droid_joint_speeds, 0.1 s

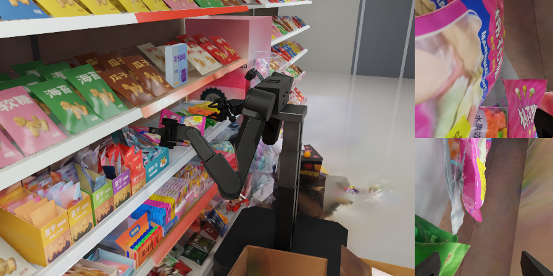R joints -13 26 26 -145 75 48 -12, 327 -42 91, 66 75 -2, -24 24 94, 65. L joints 10 -38 11 124 104 48 -46, 422 287 65, 79 -53 -30, 6 -43 90, 84. Camera -393 1723 644, 36 -87 -34, -92 -38 0

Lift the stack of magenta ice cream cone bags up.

[-0.09, 0.04, 0.11, 0.01, -0.07, -0.02, 0.08, 0.35, 0.00, 0.00, 0.00, 0.00, 0.00, 0.00, 0.00, 0.15]
